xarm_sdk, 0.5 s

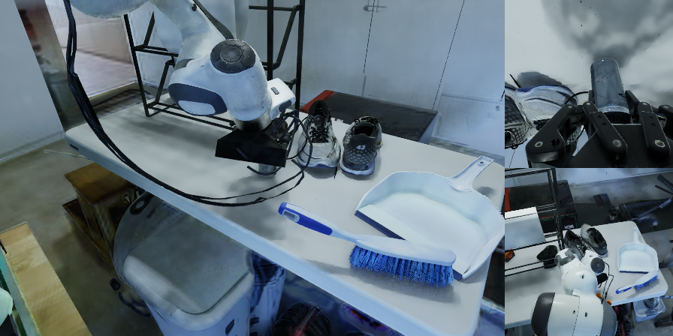R 654 -96 67, 50 27 -83, -47 88 0, 47. Camera 147 -597 476, 57 62 -54, 73 -69 -3
arm.set_servo_cartesian([654.4, -95.7, 67.4, 179.7, 34.4, -152.3])
arm.set_gripper_position(453)

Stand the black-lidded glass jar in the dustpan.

arm.set_servo_cartesian([657.0, -103.4, 98.9, 179.4, 34.2, -153.4])
arm.set_gripper_position(62)
